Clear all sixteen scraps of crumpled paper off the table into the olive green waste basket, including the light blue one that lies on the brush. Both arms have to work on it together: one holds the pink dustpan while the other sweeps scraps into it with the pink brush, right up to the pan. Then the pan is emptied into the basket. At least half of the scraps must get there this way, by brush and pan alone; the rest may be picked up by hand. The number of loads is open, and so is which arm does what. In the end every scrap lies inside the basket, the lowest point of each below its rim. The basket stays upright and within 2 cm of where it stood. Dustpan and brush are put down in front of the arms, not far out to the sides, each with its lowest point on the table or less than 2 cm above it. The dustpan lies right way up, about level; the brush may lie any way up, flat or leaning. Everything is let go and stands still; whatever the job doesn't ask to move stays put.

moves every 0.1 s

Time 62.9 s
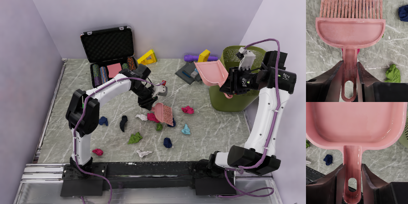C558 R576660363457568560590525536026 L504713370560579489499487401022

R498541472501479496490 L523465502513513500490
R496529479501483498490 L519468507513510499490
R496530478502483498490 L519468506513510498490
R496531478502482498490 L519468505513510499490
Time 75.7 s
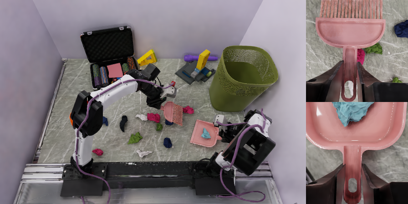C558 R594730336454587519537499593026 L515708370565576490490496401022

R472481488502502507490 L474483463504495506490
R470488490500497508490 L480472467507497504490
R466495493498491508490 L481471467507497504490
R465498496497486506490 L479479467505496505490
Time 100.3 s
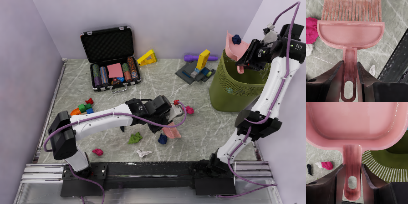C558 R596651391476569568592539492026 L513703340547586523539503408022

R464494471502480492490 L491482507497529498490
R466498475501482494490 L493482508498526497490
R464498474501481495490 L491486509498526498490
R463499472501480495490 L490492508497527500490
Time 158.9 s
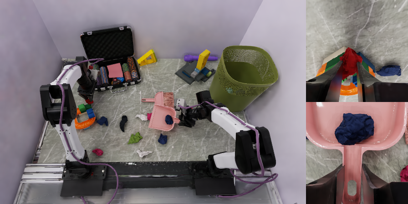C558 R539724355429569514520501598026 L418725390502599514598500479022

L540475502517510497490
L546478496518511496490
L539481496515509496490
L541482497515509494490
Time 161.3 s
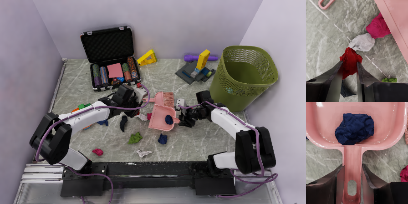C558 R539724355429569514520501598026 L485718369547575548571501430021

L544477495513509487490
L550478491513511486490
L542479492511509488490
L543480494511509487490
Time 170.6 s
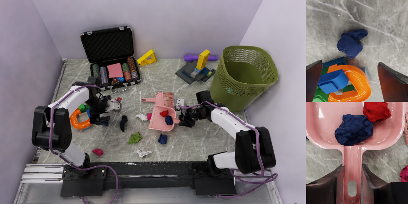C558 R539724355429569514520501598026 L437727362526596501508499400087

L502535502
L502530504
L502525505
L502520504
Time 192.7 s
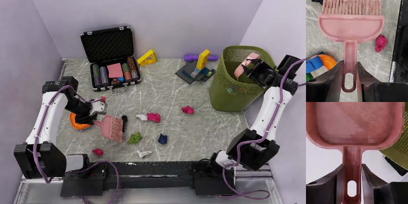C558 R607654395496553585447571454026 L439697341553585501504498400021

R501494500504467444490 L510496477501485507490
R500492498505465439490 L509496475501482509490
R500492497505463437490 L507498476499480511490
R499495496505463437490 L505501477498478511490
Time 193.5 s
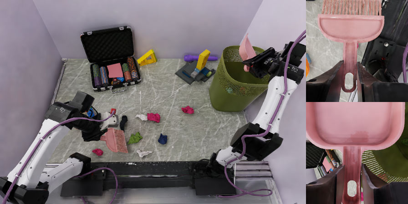C558 R606653394495552585567565464026 L448696323541591508529495404021

R487494484503472466490 L494500504502486507490
R477491475502474478490 L493500509504490505490
R467487468502472485490 L494499510505494504490
R469484473503477490490 L495499510506496503490
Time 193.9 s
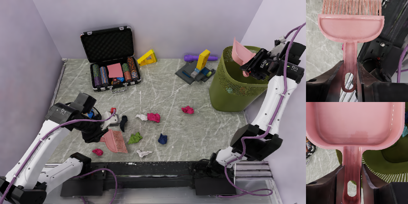C558 R603655389487557581586547480026 L447697322538592509537494407021

R464480470505476492490 L496498509506497503490
R460479467506474492490 L497498508505498503490
R465482473505479494490 L498499506504499502490
R462481470506477494490 L499499504
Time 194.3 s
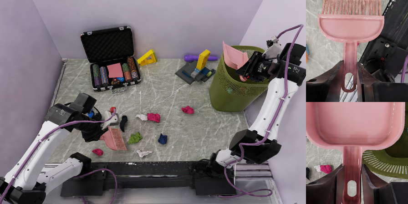C558 R595653382476558578591542497026 L446696324536592514539499408021

R460481468506475494490 L499499503
R466484473505479496490
R463483469506477496490
R460484466506475496490
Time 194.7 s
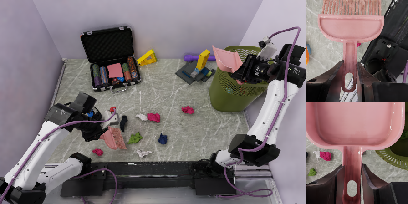C558 R588652376465558573592537515026 L446696325535592515539500408021

R465485471505479497490
R466496470505477497490
R468508468505475496490
R474510474504479498490
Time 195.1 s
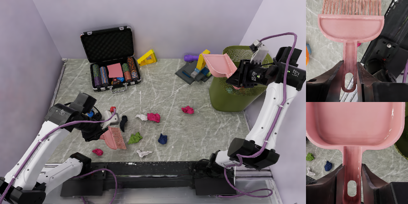C558 R582651370457559568590531531026 L446696325535592515539500408021

R477521475502480498490
R481527479503480499490
R483537479502479498490
R485525483502483499490
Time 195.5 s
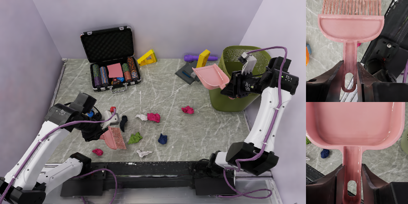C558 R577663363447562558584528546026 L446696325535592515539500408021

R486523484504483499490
R486525484505483499490
R484535480504481499490
R486524485504484500490
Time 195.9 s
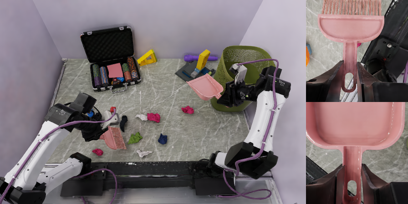C558 R576674358442565549578525558026 L446696325535592515539500408021

R487523486506484500490
R486525486507483500490
R484535482506481500490
R487523487505485500490
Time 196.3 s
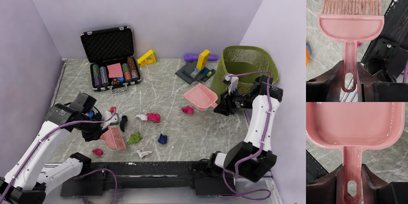C558 R574685353438567541569522568026 L446696325535592515538500408021

R488523489506483499490
R488525488507481498490
R488527486505482499490
R488531483504479497490
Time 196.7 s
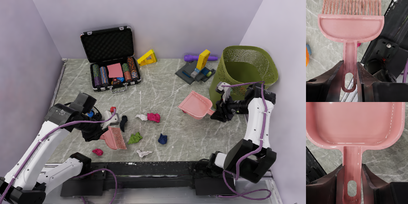C558 R572694350434568533558518579026 L446696325536592515538500408021

R490531483505477495490
R490534481504475494490
R492533480503477494490
R494528483503480495490
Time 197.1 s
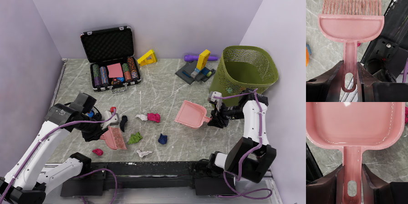C558 R570703346433571521541511591026 L446696325536592515538500408021

R495519487502486497490
R496516489501488498490
R495514489501490498490
R494514488500490499490
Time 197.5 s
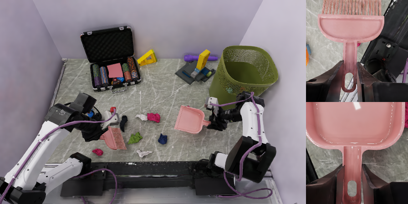C558 R570708344434573517530506595026 L446696325536592514538500408021

R494513487498491499490 L500500500
R495510488499492500490
R495510488498493500490
R494511487497494500490
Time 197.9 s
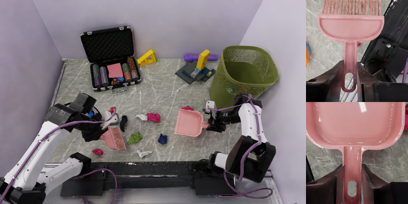C558 R570712343435575514523502597026 L446696325536592515538500408021

R494510487497494500490
R494507489497495501490
R495504490497497501490
R495502491496498502490
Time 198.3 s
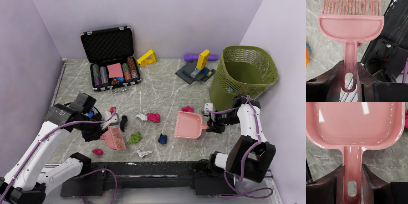C558 R570713343436575512520501598026 L446696324536592515538500408021

R494501490496499502490
R494501490495499503490
R494501490495500503490
R494501490495500503490
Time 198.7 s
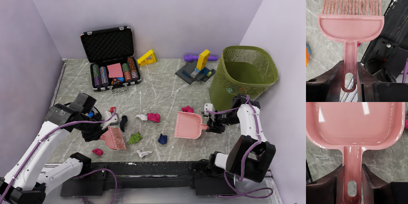C558 R570714343436576512519501598026 L446696324536592515538500408021

R495500491496500502490
R495499493497500502490
R497498496
R498498498
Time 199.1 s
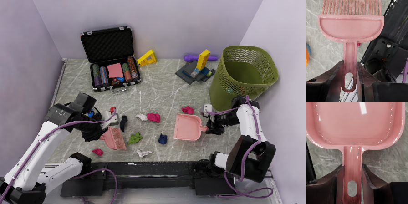C558 R569714340435575508518505598026 L446696324536592515538500408021

hold
hold
hold
hold
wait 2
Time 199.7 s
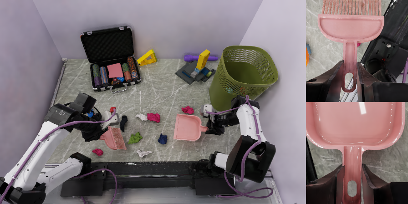C558 R569714340434575508518505598026 L446696324536592515538500408021

hold
hold
R498513496502493499490 L502506501
R497526490504485496490 L503511503500500501490
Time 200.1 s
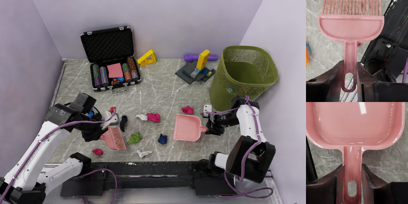C558 R568715339434575507517505598026 L446696325536592515538500408021

R497535493506483493490 L505519505
R499536501509484490490 L506527506500500503490
R504532514510489488490 L507531507500499503490
R506529521510493487490 L507530509501499504490
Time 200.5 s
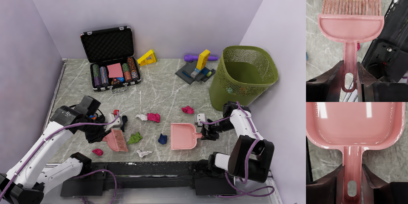C558 R564724336435576500503502600026 L448703325535593513537499407021

R508524521507497489490 L506530511502498504490
R508521516504499491490 L506530512502498504490
R509517510501501493490 L507525511501499505490
R508514506500500494490 L509519510499500505490
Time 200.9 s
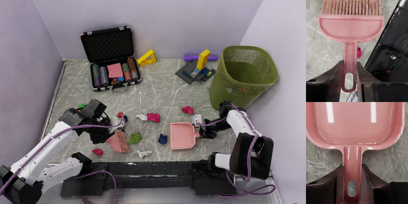C558 R564729339438579502501498600026 L451709326533593512536499407021

R508511504500500494490 L520512516499505505490
R507510502499500494490 L528508522500509504490
R507508502499500494490 L524504520501508503490
R507508501499500495490 L526498525504510501490
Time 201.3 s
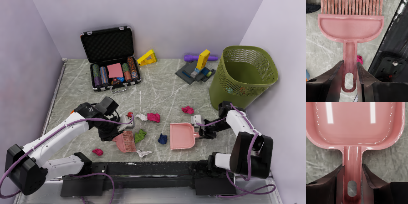C558 R564730339439579502501499600026 L457713330531595505528496404021

R507508501499500495490 L526497525505512500490
R507508501499500495490 L534497526504516500490
R507508501500500495490 L540499525504518500490
R507507502500499495490 L545499521503517500490
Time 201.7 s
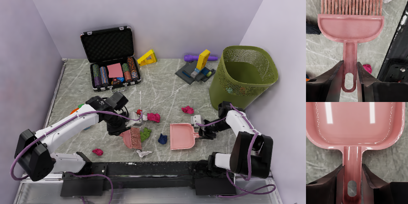C558 R564730339439579501501499600026 L467712336531595502516497401021

R507507502500499495490 L548498517503514499490
R508506503500499495490 L547498514503512499490
R508506503500499495490 L547500510502509499490
R507505503500499496490 L547500508502507499490
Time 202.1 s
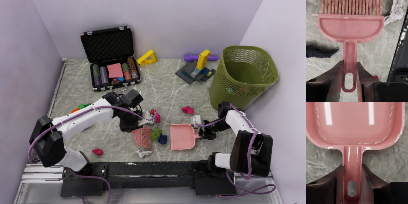C558 R565732339440580500501500600026 L481712339531595499503498400021

R505503503501500497490 L548500507502505500490
R503502502 L548500506
R503502501 L548499505
R503501500 L542499504
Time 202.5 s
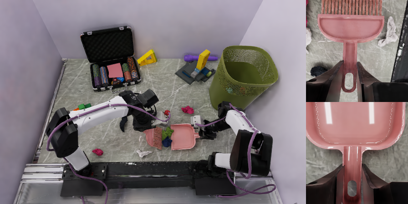C558 R565732339441581501501500600026 L494711340532595497497498400021

R502501499 L541496504502497501490
R502501499 L539494504502497501490
L540493504502497502490
L538494502501497503490
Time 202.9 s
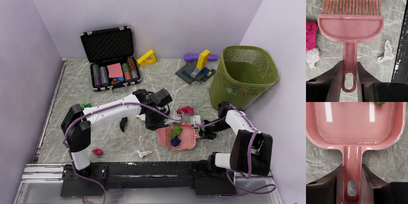C558 R566732339442581501501500600026 L509709341534594498497499400021

L535497500501497504490
L533499500501497504490
L529500500501497504490
L527500500501498503490
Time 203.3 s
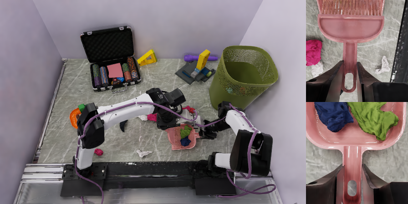C558 R566732340442582501501499600026 L521707341534594498497499400021

L513490500501498501490
L501480499501498499490
R498499499 L484476497501498498490
L470474494501498497490
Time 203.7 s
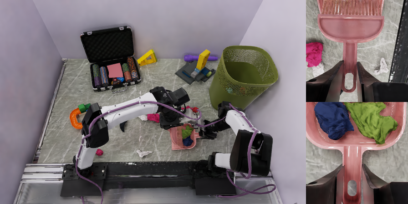C558 R566732340443582501501499600026 L522705341533594498498499400021

L464473493501499496490
L456476491501499496490
L455482494501500497490
L452491493
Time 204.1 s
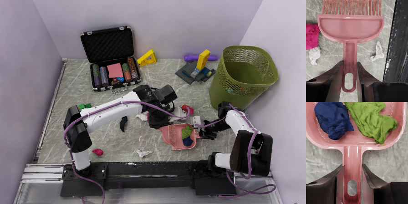C558 R566733339443582501501499600026 L510698338537593499500499400021

L464496495
L463496494
L463495492
L459497491
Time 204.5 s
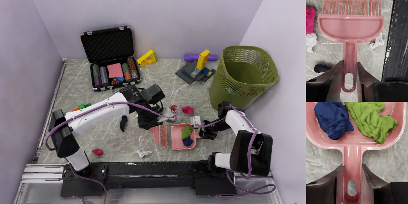C558 R566732339443582501501499600026 L499697337537593499500499400021

L462494492501501499490
L474496494
L478499494
L481502495
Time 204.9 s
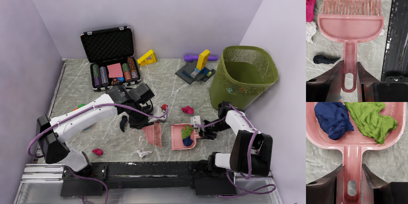C558 R566732339443582501501499600026 L492694336539592501500501400021

L479504494
L479502494
L482500494
L484501495
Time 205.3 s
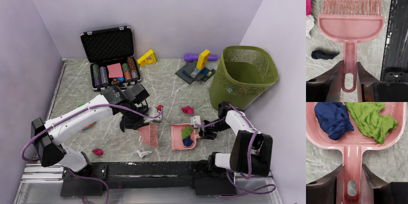C558 R566732339443582501501499600026 L487694335539592501500501400021

L485502495
L484503495
L485503495
L488502495
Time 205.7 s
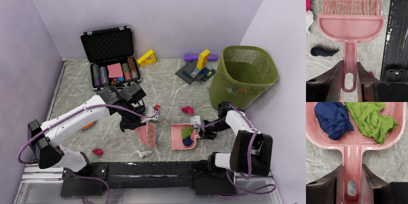C558 R566732339443582501501499600026 L485694335539592501500501400021

L492503495
L494504495
L494504496
L494504496
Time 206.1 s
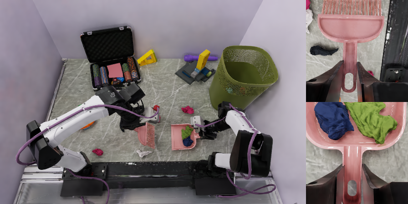C558 R566732339443582501501499600026 L484694334538592500499500400021

L495503497
L497501498
hold
hold
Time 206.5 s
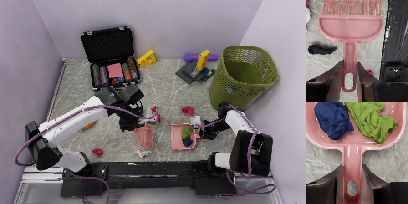C558 R566732339442582501501499600026 L483694334538593499499500400021

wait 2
R498492501500498501490 L485500503500503502490
R496484500500497502490 L470499506500506504490
R496483501500497502490 L469499506500506504490
R487484502501492502490 L464498505500509505490
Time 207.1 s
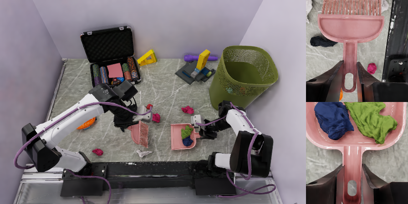C558 R565730339441581500501501600026 L476694337536593499498500400021

R477489499502488502490 L462499503500512506490
R469492497501484501490 L456499504499513507490
R475493499501489501490 L464500503499511506490
R477494503502491500490 L464499501499512506490
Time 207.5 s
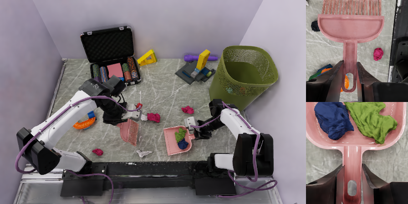C558 R557728336441580490485502599026 L464693340531595497490500400021

R476495507504492499490 L463499501500513507490
R471496508505490498490 L456499503500513508490
R476496510506492498490 L463498502500510507490
R485498514506497497490 L461500501501509510490
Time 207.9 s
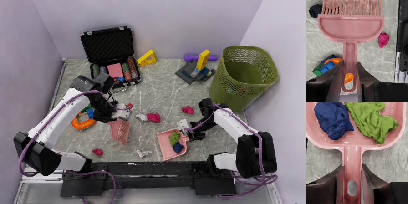C558 R550728334443580482474503596026 L454693342528596496483501401021

R492500517507500496490 L458500501501508514490
R494502518508500495490 L450501503502506517490
R496502517508499495490 L456501502501504515490
R500503515507500495490 L455502501501504516490
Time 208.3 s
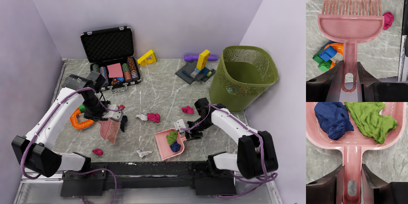C558 R547728335444581483473501596026 L443693343518598498480502402021

R503505514506501496490 L453502501501504517490
R504507512505501496490 L446502502502504519490
R504507510504500496490 L456501501501503517490
R505508508503500496490 L458502492500500515490
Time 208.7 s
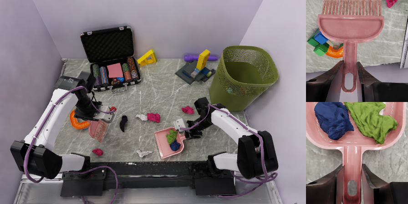C558 R547728336444581485474500597026 L432693344508600501479502402021

R505510505502500495490 L459503483499496514490
R505510505502500495490 L463504481499495512490
R506510504502500495490 L468504473499491509490
R505509504502499495490 L476505466497488505490
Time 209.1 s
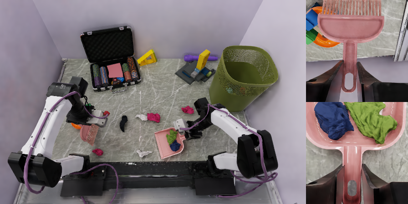C558 R547729336444582485474501597026 L422695339501600503486503401021

R505509504502499496490 L479508461496486503490
R505509505502499496490 L480511465497488501490
R505509505503499496490 L482516470497491498490
R505508505503499496490 L484524484497499496490
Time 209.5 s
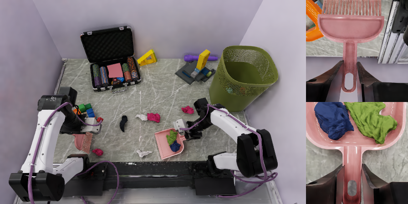C558 R547730335445582484474502597026 L416698329502600503500503400021

R505508506503499496490 L487528498498508493490
R505507506503499496490 L497524505498513492490
R505507506503499496490 L504519506498513492490
R504506505503499496490 L517514503498510489490
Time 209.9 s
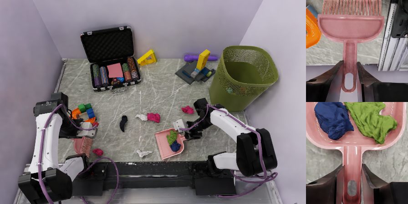C558 R548731336446583485474501597026 L414705328509600502494503400021

R503504504502499497490 L527513497496506487490
R501502502 L533515496495503483490
R501501501 L535516495495502481490
L535517495495500480490
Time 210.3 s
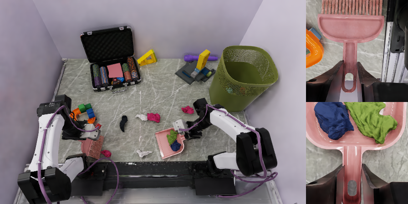C558 R548731337447584486474500597026 L421709327522597500490502400021

L535517495496499480490
L541515494497496482490
L547513492497493484490
L538507494498493488490
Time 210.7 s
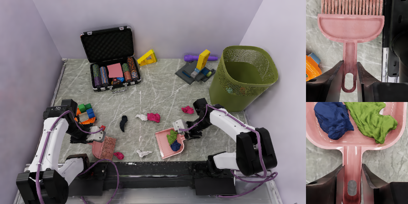C558 R548732337447584486474500597026 L432714324537593499490502401021

L539503495497491492490
L540501497496489495490
L546502496495490497490
L548502497495487497490
